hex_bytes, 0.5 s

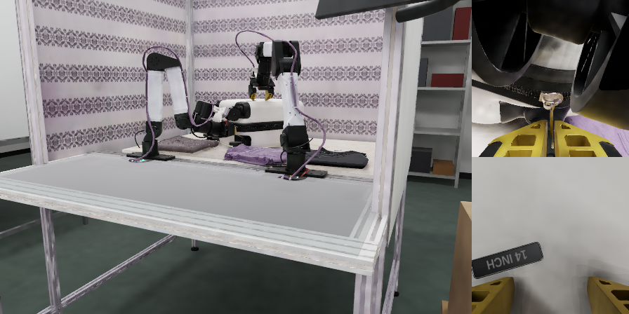R 107 87 1750, -10 85 52, 98 0 19, 50. L -10 226 1646, 77 24 59, 64 -23 -74, 3. Camera 312, 0 20 98, 100 0 0

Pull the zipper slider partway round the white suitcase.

7FD8078018008008007657CF91F84FB659E3736FFF
